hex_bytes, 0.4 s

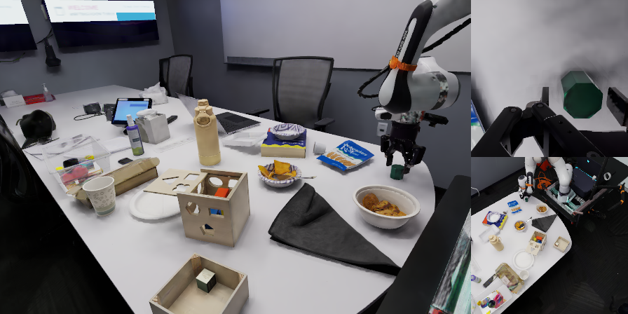R 504 447 786, 2 100 0, 34 -1 -94, 62. Camera 483, -3 42 91, 100 8 0

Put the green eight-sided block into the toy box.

8037F2818800800800CB3
